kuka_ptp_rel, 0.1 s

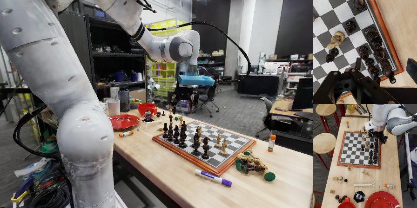R joints -15 -20 18 -139 10 117 -65, 423 44 178, -5 2 -100, -88 47 6, 68. Camera -103 -384 399, 64 73 -26, 75 -66 0

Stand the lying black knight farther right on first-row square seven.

PTP_REL {A1 -0.02, A2 0.34, A3 1.15, A4 0.94, A5 -0.99, A6 -0.96, A7 2.47}
GRIP(68.3)
